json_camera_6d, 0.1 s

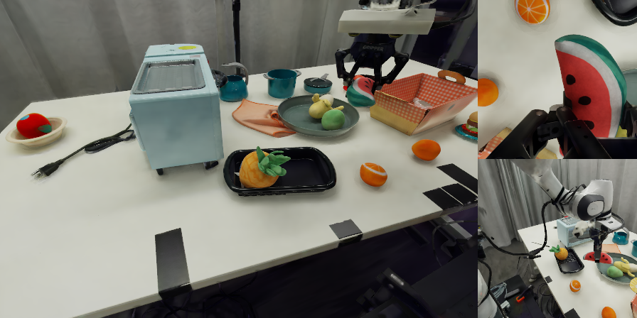R 280 -151 543, 7 77 63, -87 -27 42, 46. Camera 388, -3 -79 -62
{"arm": {"position": [0.280, -0.151, 0.543], "rotation": [-0.488, 0.578, -0.654, -0.870, -0.265, 0.416], "gripper": 0.046}}

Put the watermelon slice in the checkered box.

{"arm": {"position": [0.319, -0.172, 0.565], "rotation": [-0.411, 0.595, -0.691, -0.909, -0.207, 0.362], "gripper": 0.005}}
